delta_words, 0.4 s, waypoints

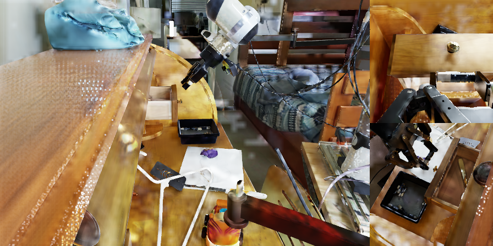R -1 250 969, -69 72 -6, 9 -1 -100, 49. Camera 512, 0 39 92, 100 0 0

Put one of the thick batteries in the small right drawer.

R left 82 down 2 near 14 cw 1 close 41
